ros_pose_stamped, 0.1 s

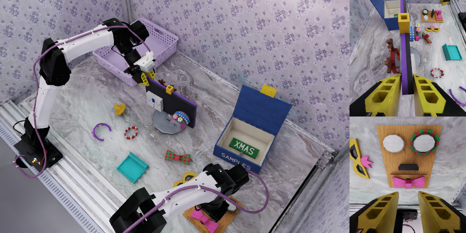R 222 -361 87, -2 0 -100, 0 -100 0, 35. L 431 112 176, 1 -70 -71, -100 -3 2, 18. Camera -68 -481 1057, 42 38 -82, 67 -74 -1
right_pose: {position: {x: 0.2222, y: -0.3606, z: 0.0867}, orientation: {x: -1.000, y: -0.001, z: 0.009, w: 0.002}}
right_gripper: {position: 0.0347}
left_pose: {position: {x: 0.4306, y: 0.1118, z: 0.1756}, orientation: {x: 0.666, y: -0.641, z: 0.266, w: 0.272}}
left_gripper: {position: 0.0182}

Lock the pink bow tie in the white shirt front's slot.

right_pose: {position: {x: 0.2137, y: -0.3604, z: 0.0856}, orientation: {x: -1.000, y: -0.001, z: 0.021, w: -0.007}}
right_gripper: {position: 0.0341}
left_pose: {position: {x: 0.4306, y: 0.1118, z: 0.1756}, orientation: {x: 0.666, y: -0.641, z: 0.267, w: 0.272}}
left_gripper: {position: 0.0179}
